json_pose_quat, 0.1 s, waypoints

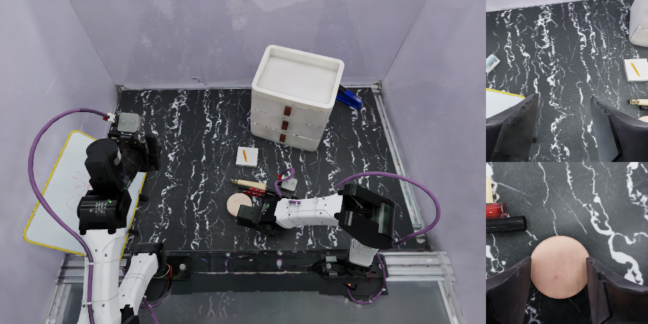R 181 -83 31, 69 -28 -66, -35 -94 4, 53. L 251 285 323, 94 -13 -31, -14 -99 0, 55. Camera -178 32 975, 50 0 -87, -1 -100 -1
{"right": {"position": [0.181, -0.083, 0.031], "rotation": [0.089, 0.898, -0.153, 0.402], "gripper": 0.053}, "left": {"position": [0.251, 0.285, 0.323], "rotation": [0.040, 0.806, -0.059, 0.588], "gripper": 0.055}}

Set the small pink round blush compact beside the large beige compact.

{"right": {"position": [0.175, -0.081, 0.025], "rotation": [0.084, 0.895, -0.152, 0.412], "gripper": 0.038}, "left": {"rotation": [0.040, 0.806, -0.057, 0.588], "gripper": 0.054}}
